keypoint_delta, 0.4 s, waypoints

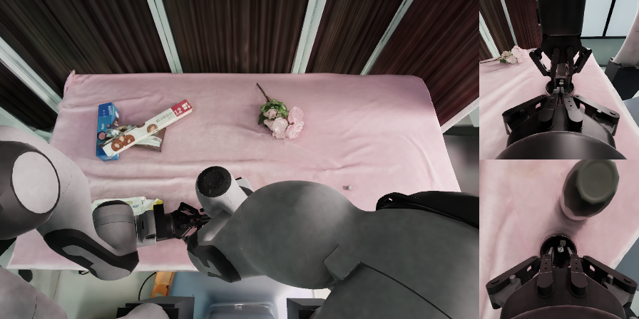R -62 828 176, -1 100 0, 41 0 -91, 28. L -114 826 166, 92 33 22, 23 1 -97, 4. Camera 855, -2 91 41, 100 2 0

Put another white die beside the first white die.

R500500500512501473490500524 L498505497498501503500502494
